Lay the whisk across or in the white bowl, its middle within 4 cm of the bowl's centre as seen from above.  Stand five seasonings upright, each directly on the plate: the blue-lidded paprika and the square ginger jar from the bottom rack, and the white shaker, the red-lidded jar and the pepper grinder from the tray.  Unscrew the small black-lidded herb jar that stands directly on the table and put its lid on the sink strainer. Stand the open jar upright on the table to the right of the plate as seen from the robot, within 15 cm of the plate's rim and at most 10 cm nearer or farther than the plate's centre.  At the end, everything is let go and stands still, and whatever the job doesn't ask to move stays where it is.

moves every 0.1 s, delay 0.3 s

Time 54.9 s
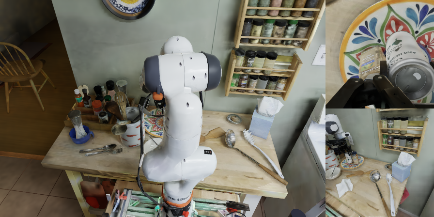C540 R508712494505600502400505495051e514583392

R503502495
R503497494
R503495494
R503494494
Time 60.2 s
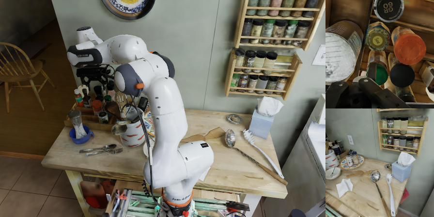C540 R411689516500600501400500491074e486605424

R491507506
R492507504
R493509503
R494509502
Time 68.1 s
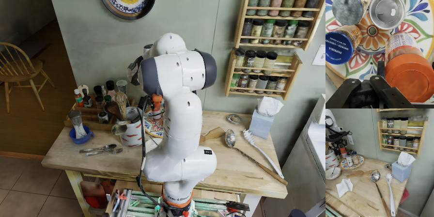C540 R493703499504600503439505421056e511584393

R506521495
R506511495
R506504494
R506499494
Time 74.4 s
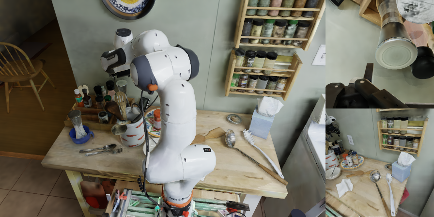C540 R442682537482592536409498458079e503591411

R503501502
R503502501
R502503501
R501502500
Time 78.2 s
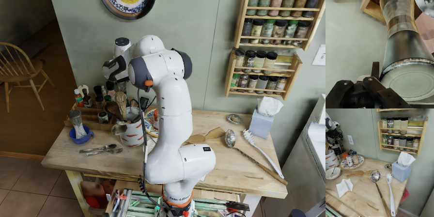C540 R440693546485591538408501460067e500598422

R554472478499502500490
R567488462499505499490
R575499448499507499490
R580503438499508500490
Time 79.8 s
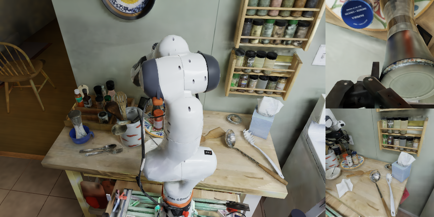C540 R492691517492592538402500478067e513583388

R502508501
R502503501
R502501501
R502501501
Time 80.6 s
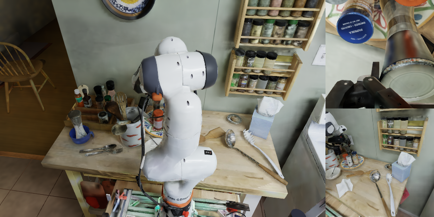C540 R492699517491592539403500477067e512584393

hold
hold
hold
hold
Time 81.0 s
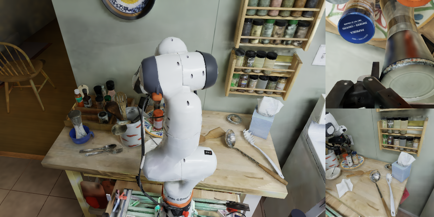C540 R493699517490591539403500476067e512584393

hold
hold
hold
hold
hold
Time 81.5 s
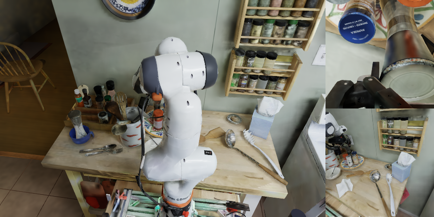C540 R493699517490591539403500476067e512584393

R499503500
R499507499
R499507499
R499506499
R499503500500500500514
R499501499500500500514
R499501499500500500514
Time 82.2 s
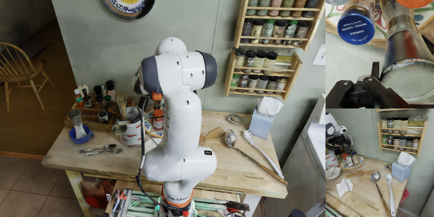C540 R492700517490591539403500476067e512584393

R500501498499500500508
R499487496
R499472494
R494466490498489498500
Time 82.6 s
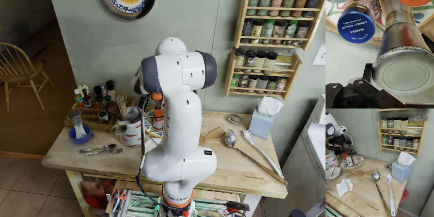C540 R492700517490591540403500476081e512584393

R489466484497478496500
R484475481496467494494
R480485480496460494494
R479494481495456494493
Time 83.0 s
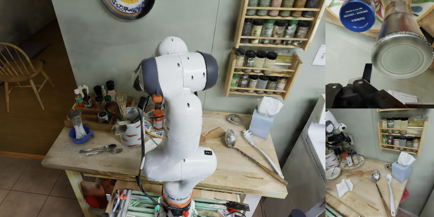C540 R492695518490591541403501474082e512583391

R480499483495455494500
R480501485496454494495
R480502487496454494500
R479503489496454494495
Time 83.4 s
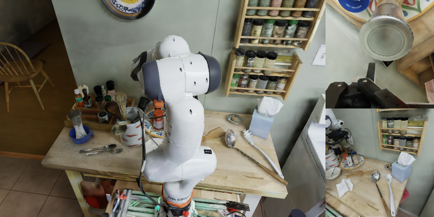C540 R487688514482592535419506442075e513582385

R479505491496454495500
R480507493496454495495
R481509495496454495500
R482510496496455496500
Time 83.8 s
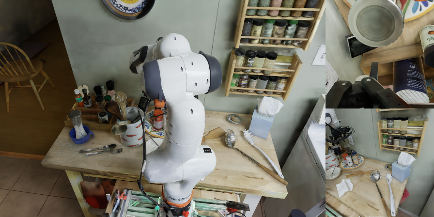C540 R481687510475594522459510409068e513582386

R483510497495455496500
R484511498495454496500
R485511499495454495500
R487512500496454494500
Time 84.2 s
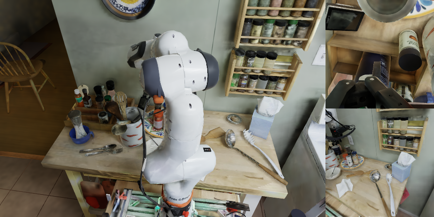C540 R476687507472596509504510401064e512583391

R489513500496454494500
R489515500496454493500
R489516501496454493500
R489521502496454493500
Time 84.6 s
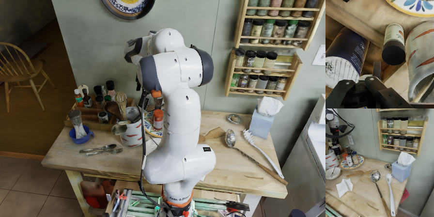C540 R471689507473596497543509410064e510585397

R488525503496454493500
R490531503495461494500
R492535504494467495500
R498527503495479496500
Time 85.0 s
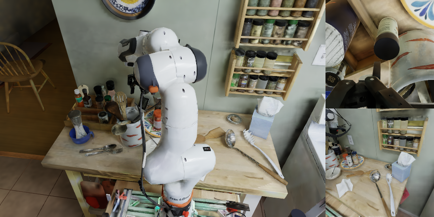C540 R466691506481597485579507439064e507588405

R503518503496488496500
R506509502497494496500
R507503500498496495500
R508502498498497495500
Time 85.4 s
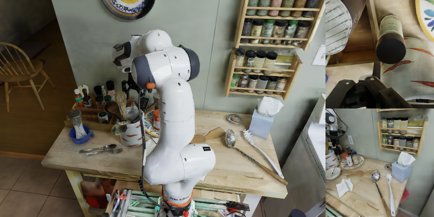C540 R461700507489597478596505471064e504592414

R508502497497498495500
R505503498498499496500
R503504500499500497500
R502503501
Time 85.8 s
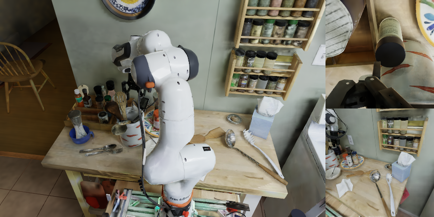C540 R461701507491597477597503475064e503593416

R501502500
hold
hold
hold
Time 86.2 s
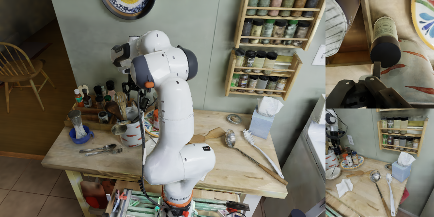C540 R462701507493597476597501476064e503594416

hold
hold
hold
R493508498498497501500
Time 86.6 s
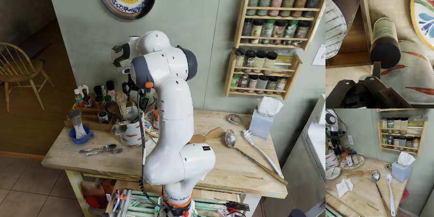C540 R462702507494597475597500475064e502594417

R487516498496494501500
R482524497495492502500
R479530498494490502500
R483530498494491502500
R488527498495493503500
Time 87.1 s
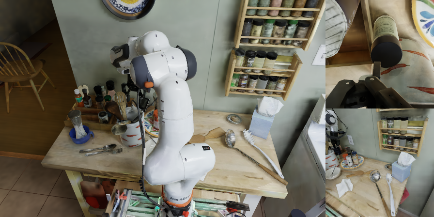C540 R461703506495596474597499476064e502595418

R493524497496494503500
R496521496496495503500e506510515
R497520495497495503500e508509514
R497521495497496503500
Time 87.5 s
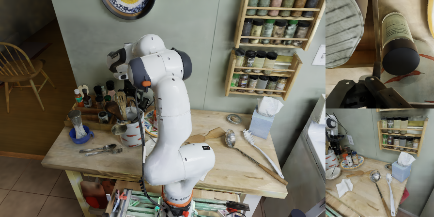C540 R457712504496595468598498482064e499599423

R499516498498497503500
R499511501499498503500
R498506503500498503460
R498502504501498504460
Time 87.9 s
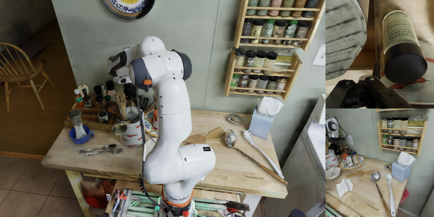C540 R456717502497593464599497485064e499601426

R498501504501498504460e511501504
R498501504501498503460e511501504
R500501504501499503460
R500502503501499502460
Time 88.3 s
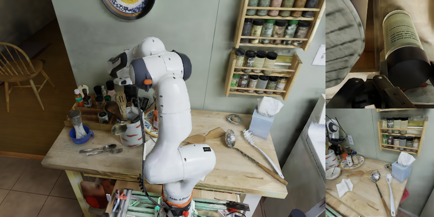C540 R456719501497593463599497486050e500602427

R499502502501499501460
R498502500
R498502499
R499502499
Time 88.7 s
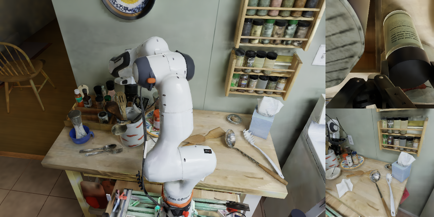C540 R456719503495593464599500487049e502602428

R500502499
R500502499
R500502499
R500502499
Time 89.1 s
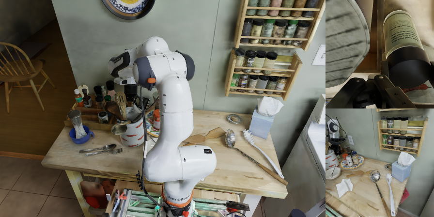C540 R456719503495593464599500488049e502602428

R500502499
R500502499
R500502499
R500502499
R504492502501502500490
R507483505502503500490
R512467508505507499490
R517451510508511498490
R521435508509518497490
R522425503509523497490
R522420495507531498490
R521419488505538499490
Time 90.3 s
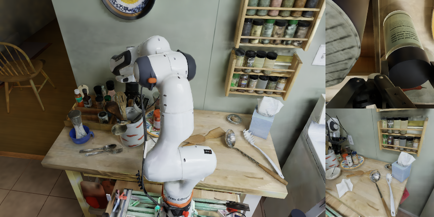C540 R458715506494595468598500482049e504600426

R522413480502534500490
R523408475501528501490
R519411468502531501490
R514416463504536502490
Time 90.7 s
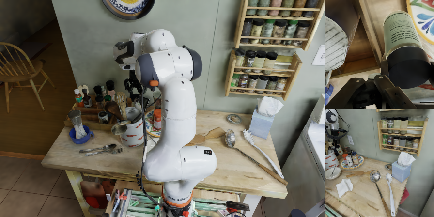C540 R463698510491597478592500460049e506594417

R510434460504541503490
R508450458504544503490
R511466462505545504490
R514477467505546504490
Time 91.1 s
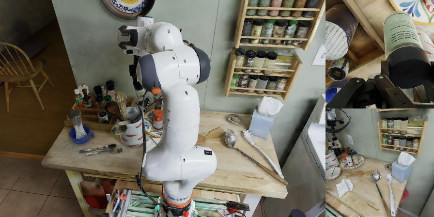C540 R469673506485598487572502431049e509586400

R522484473505546504490
R529487477505547505490
R540489484504547506490
R550490489504547507490
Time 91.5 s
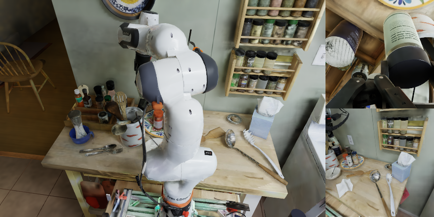C540 R473665499481598499537506407049e511582383

R562493496503547507490e494503461
R570495501502547508490
R576500506502546509490
R578504510502546509490
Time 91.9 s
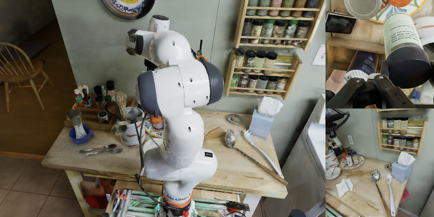C540 R483665497481598510498510401049e512582372

R576509512502546510490
R573512514503545510490
R565517515503545510490
R559522516503545509490
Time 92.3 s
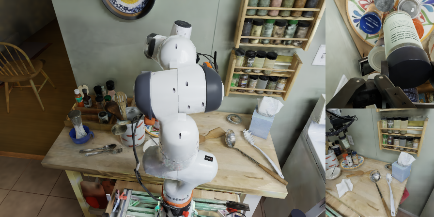C540 R510669500484596521449510414049e511582369

R552527515503545509490
R547530514503545508490
R543536512504545508490
R540541512504546507490
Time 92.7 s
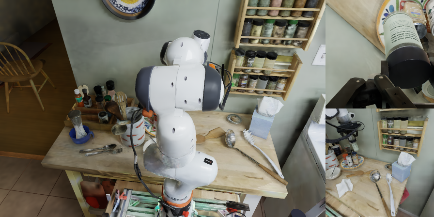C540 R532677503489595530417508445049e511582373

R532550510504540506490
R526558508503534505490
R516557506502522503490
R509553505501513502490
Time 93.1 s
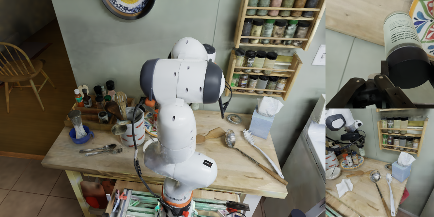C540 R546690506499593536401504486049e514582382

R504541505501507502490
R503530506501505502490
R502519506501504502490
R501511506501503502490
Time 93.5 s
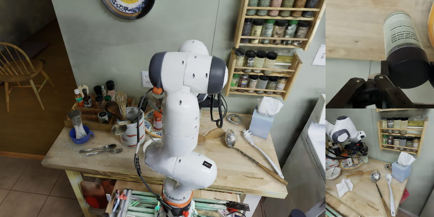C540 R551710506504593537400502507049e519584394

R501502506501502501490
R501496507
R500496505
R500496505
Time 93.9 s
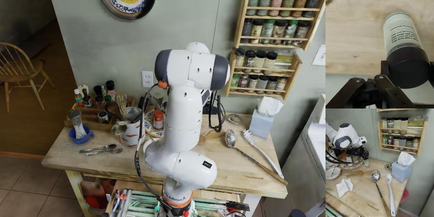C540 R551719506505593537400501509049e522586401

R500496505
R500496505
R500496505
R500496505
R500496504
R499496502
R499497500
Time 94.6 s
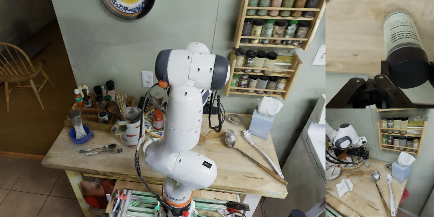C540 R551719507505593537400501510049e522586402

R499499499
R498499498
R499499498
R499499498
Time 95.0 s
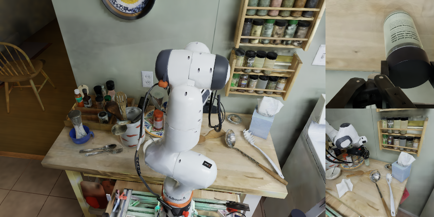C540 R551718508505592538401501511049e522586402

R499499499
R499498499
R500498499
R500498499
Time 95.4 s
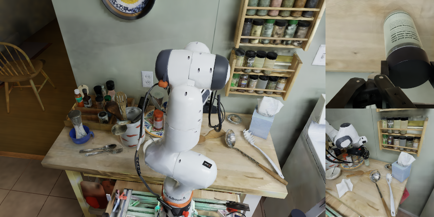C540 R551718508504593537401500511049e522586402

R500498499
hold
hold
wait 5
R500505499
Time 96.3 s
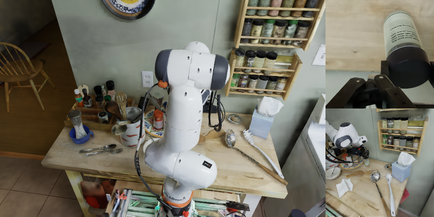C540 R551717508504593538401500511049e522586401

R500509499
R500509499
R501508500
R501506501501500500523
R502505502501500500523
R501504502501499499523
R501502502501499499515
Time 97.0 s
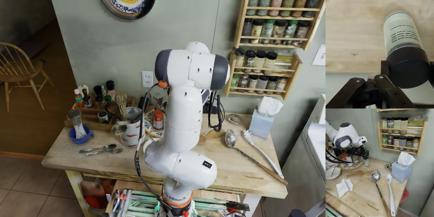C540 R551718507504593537401500511049e522586401

R500503502499506501507
R500503501497514503500
R500504501494524505500
R500504500492532507500
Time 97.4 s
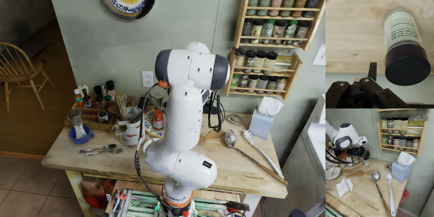C540 R551718508504593538401499512072e522586402

R501504500490538508500
R503503501489541509500
R504504502488543509500
R505504503488544509500
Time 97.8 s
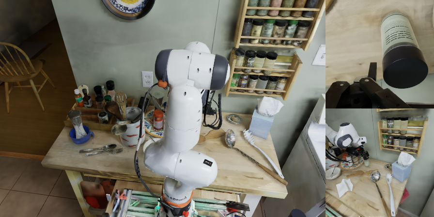C540 R550719507507594532406495534072e522586402

R505505503488544509500
R506506503488544509500
R506507503488543508500
R505507503488542508500
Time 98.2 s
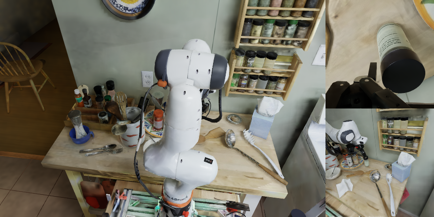C540 R549718507507598519430491570072e522587403

R503506503489535507500
R502506503491529506500
R502505503494519504500
R502505502495512502500
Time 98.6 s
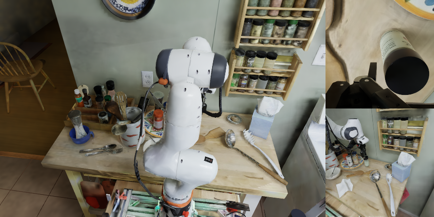C540 R550719507503600507465495593072e523588407

R502504501496507501500
R502503500497504501500
R502503500497503500500
R502503499497503500500
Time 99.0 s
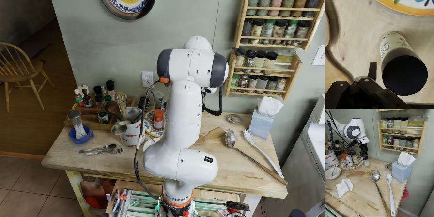C540 R550720508500600502482498598072e523590410

R502502500498503500500
R501502500
hold
hold
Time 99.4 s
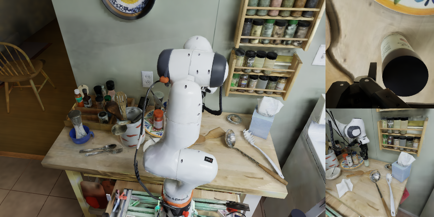C540 R550720507500600501484499599072e524590411

hold
hold
hold
R501499496
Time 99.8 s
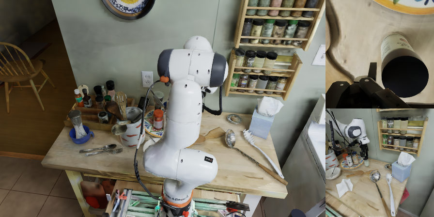C540 R550720508499600500486500599072e524591412

R501498494
R501499494500499500460
R500500494500499500460
R500499494500499500460
R500498494500499500460
R499501494500499500460
R499504493499499500460
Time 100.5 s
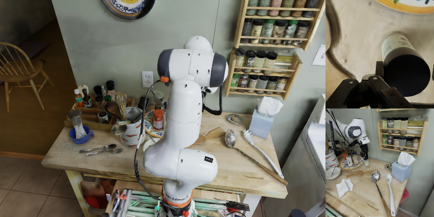C540 R551720507499600500486500599055e524591412

R499510491498499500460
R498516489
R498517488497491500490
R498518488497483500490
